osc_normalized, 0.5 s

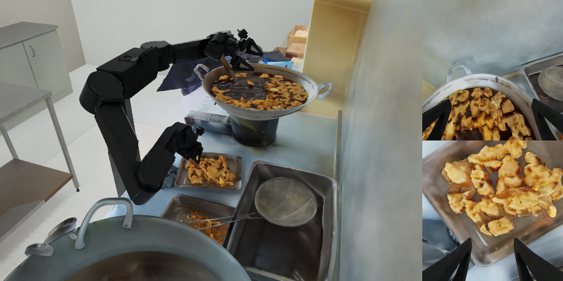R 270 -38 108, 15 23 -96, 96 -28 8, 53. L 458 202 481, 94 0 -35, -12 -94 -31, 99. Camera 698 -1001 924, -28 78 -56, 94 34 0

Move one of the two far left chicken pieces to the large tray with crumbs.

[-0.146, 0.343, -0.039, -0.070, 0.095, 0.357, -0.09, 0.000, 0.000, 0.000, 0.000, 0.000, 0.000, -0.98]
